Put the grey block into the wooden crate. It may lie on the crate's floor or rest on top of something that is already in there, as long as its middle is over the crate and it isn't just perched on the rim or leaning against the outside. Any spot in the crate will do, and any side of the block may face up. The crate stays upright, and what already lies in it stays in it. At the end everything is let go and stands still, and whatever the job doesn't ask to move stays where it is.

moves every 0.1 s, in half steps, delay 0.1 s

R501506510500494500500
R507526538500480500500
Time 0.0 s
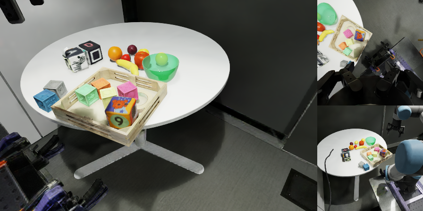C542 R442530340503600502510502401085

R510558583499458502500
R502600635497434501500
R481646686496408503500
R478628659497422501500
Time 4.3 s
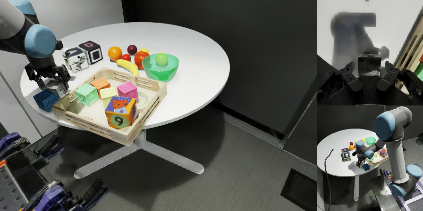C542 R396617401500600500600500490085

R501512503500500500460
R501506503500500500460
hold
R501500503501500498460
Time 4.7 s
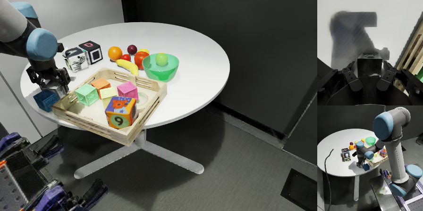C542 R396619401499600499600500490053

R503498504501500498460
R503498504501500498460
R501498503500500500460
R501500503502500501460
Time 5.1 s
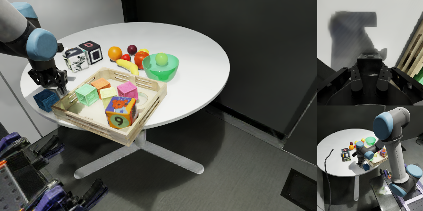C542 R396619401500600499600500491044

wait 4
R502482501
R502464501
R502432501
R501404503
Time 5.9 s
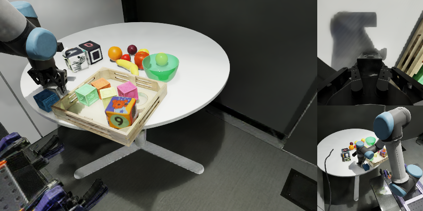C542 R396615401499600499600501491044

R503384504
R503370504
R503396504
R503424504
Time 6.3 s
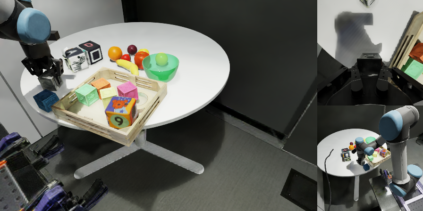C542 R396604401499600499600501491044

R502454505
R502472505
R502486505
R503496504
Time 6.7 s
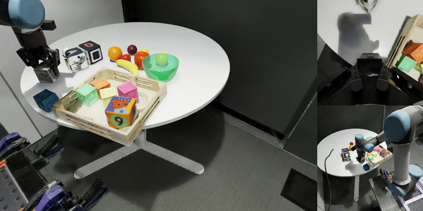C542 R396598401499600500600501491044

hold
R502506501
R500508500
R500508500
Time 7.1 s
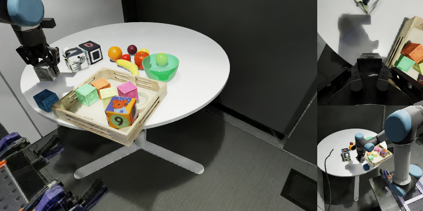C542 R396597402500600500600501491044

R498508499
R499508497
R497506496
R497504496
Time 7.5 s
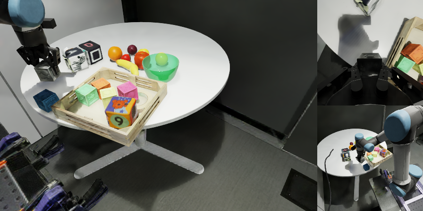C542 R396598402500600500600501491044

hold
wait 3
R522498489498506499490
R574500460498516499490
R639502416500530500490
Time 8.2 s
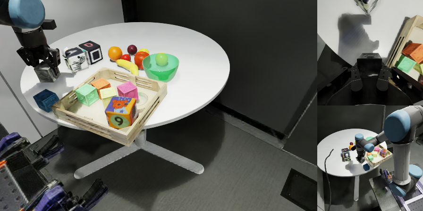C542 R399599400499600499599501488044

R695504367501544498490
R669502382501538498490
R675504358501544498490
R657504353501544498490
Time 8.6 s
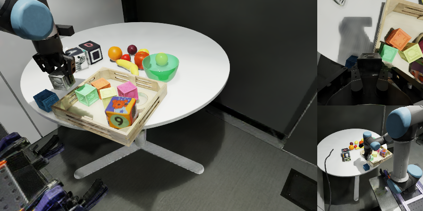C542 R420600385499600499596500472044

R632504367501538498490
R595502401501528498490
R558500438501518498490
R532498467501510498490
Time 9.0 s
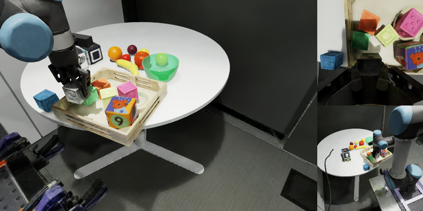C542 R432600372499600499592500460044

R518496484
R510496494
R505494498
R504496500
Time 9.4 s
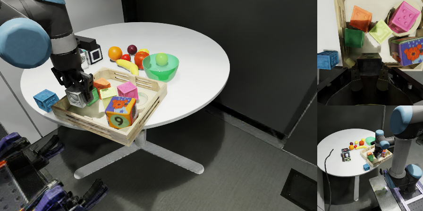C542 R434600370500600499591500458044

R504496502
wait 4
R499510502
R499522502502498501490
R499534502
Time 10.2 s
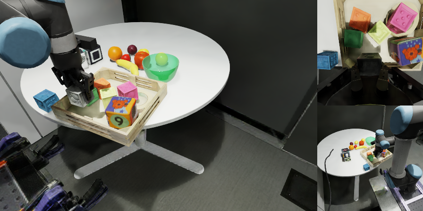C542 R435600371500600500591500458044

R497544501
R496550498
R496552498
R496544498
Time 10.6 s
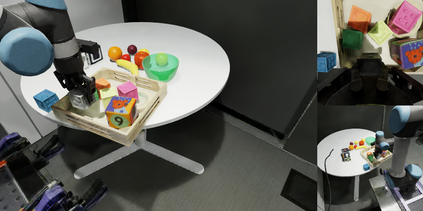C542 R435605371501600501591500459044

R496546498
R496546498
R495550497
R495552497
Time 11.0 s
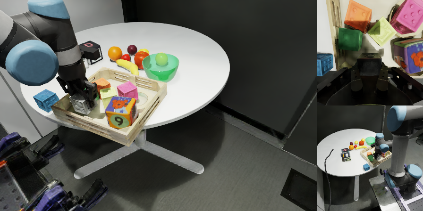C542 R435610371501600501591500459044

R495546497
R495538497
R495532497
R495522497499500502526
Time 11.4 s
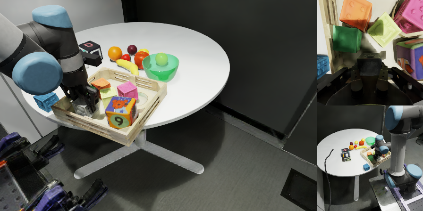C542 R435614371501600501591500459044

R495516497499500502526
R495510497499500502526
R495506497499500502526
R496488495499500502526
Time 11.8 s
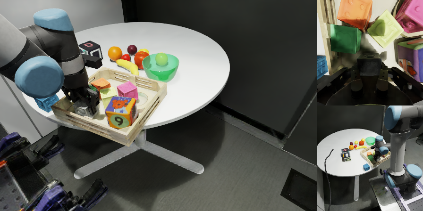C542 R435615371500600501591500459058

R496470495499500502512
R497440496
R498412499
R502392501500500500515
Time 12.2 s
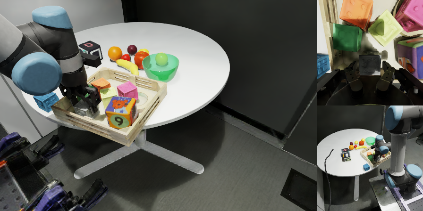C542 R434610370500600500591500459070

R502380501500500500515
R502374501500500500515
R502370501500500500515
R502398501500500500507
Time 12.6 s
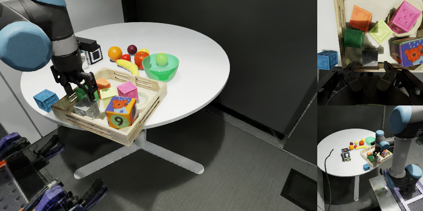C542 R434596371499600500591501459085

R502428501
R502456501
R502476501
R502486501
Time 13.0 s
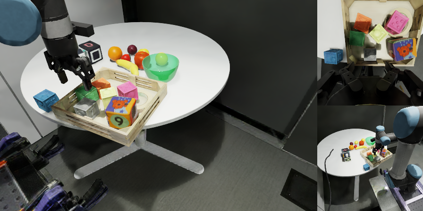C542 R434590370499600500591501459085

R502492501
R502496501
hold
hold
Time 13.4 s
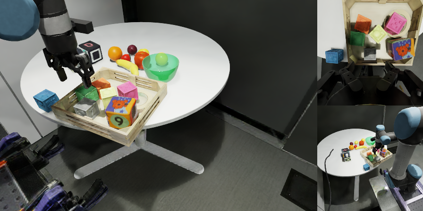C542 R434588371499600500591501459085

hold
hold
hold
R500504500
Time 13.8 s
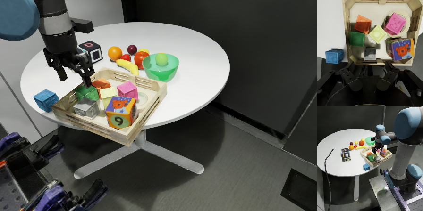C542 R434588371500600500591500459085

R500504500
R498504499
hold
hold
